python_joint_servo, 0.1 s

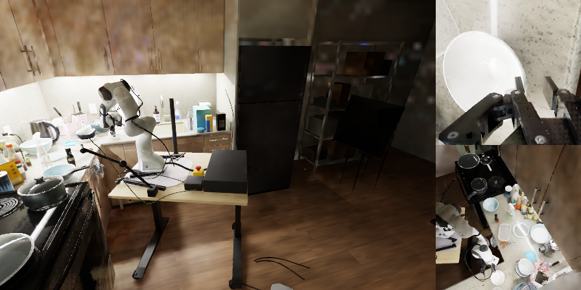R joints -22 32 -20 -116 -9 169 -49, 508 -473 62, 15 -41 -90, -33 84 -43, 29. Camera -669 1399 792, 8 -92 -39, -100 -9 0
arm.servo_j([-0.379, 0.564, -0.354, -2.025, -0.151, 2.947, -0.854])
arm.gripper.move(0.029)

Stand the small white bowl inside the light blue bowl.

arm.servo_j([-0.388, 0.601, -0.348, -1.984, -0.122, 2.959, -0.866])
arm.gripper.move(0.026)
